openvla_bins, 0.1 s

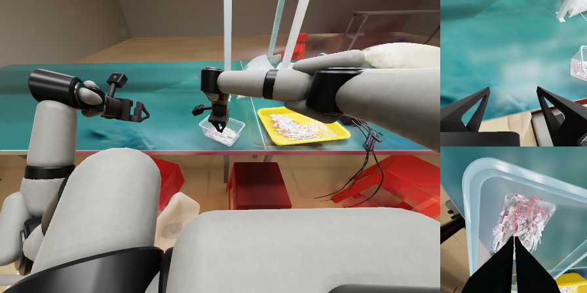R 1 -69 604, 3 69 73, 25 -71 66, 2. L -318 -123 528, 15 -2 99, 98 13 -15, 89. Base. Camera 424, -2 -69 -72

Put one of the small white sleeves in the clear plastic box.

128 128 128 128 128 128 0 128 128 128 128 128 128 252 128 128 128
